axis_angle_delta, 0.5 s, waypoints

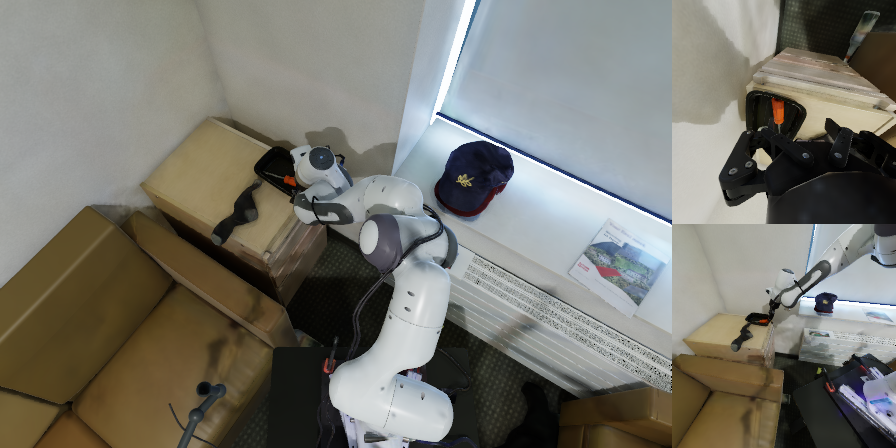R 708 243 98, 30 25 -92, -90 39 -19, 89. Camera -82 108 1365, 46 1 -89, 1 -100 0

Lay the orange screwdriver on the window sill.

position: 4.3 0.7 -0.2; rotation: 0.51 -0.60 0.62 1.1; gripper: 9.0
